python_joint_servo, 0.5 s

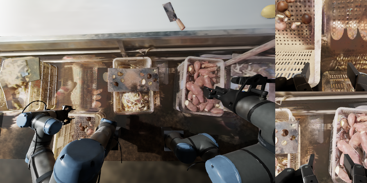R joints -73 -55 -113 -75 83 15, 379 -332 690, 46 0 -89, 0 -100 -1, 50. L joints -16 -82 -134 -63 88 -16, 225 541 365, 0 -15 -99, 100 -1 0, 63. Camera 308 3 1171, 12 3 -99, 0 -100 -3
right.servo_j([-1.277, -0.957, -1.970, -1.318, 1.445, 0.257])
right.gripper.move(0.050)
left.servo_j([-0.279, -1.426, -2.334, -1.093, 1.536, -0.277])
left.gripper.move(0.063)

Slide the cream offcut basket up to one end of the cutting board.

left.servo_j([-0.265, -1.590, -2.578, -0.579, 1.565, -0.236])
left.gripper.move(0.062)
